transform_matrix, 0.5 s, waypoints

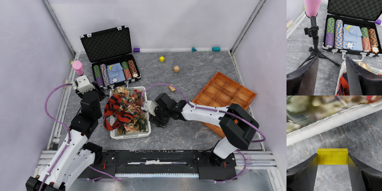R 199 -17 44, 13 52 -85, 97 -25 -1, 49. L 287 301 249, 93 31 -20, 35 -92 18, 46. Camera -155 38 960, 49 3 -87, 1 -100 -2
right matrix: 0.220 0.967 0.128 0.199 0.817 -0.255 0.517 -0.017 0.533 -0.009 -0.846 0.044; gripper: 0.049
left matrix: 0.132 0.350 0.927 0.287 0.236 -0.920 0.314 0.301 0.963 0.177 -0.205 0.249; gripper: 0.046

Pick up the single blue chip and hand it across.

right matrix: 0.368 0.905 0.211 0.258 0.796 -0.424 0.432 -0.102 0.480 0.009 -0.877 0.093; gripper: 0.038
left matrix: 0.589 0.197 0.783 0.377 0.055 -0.977 0.204 0.261 0.806 -0.078 -0.587 0.239; gripper: 0.045
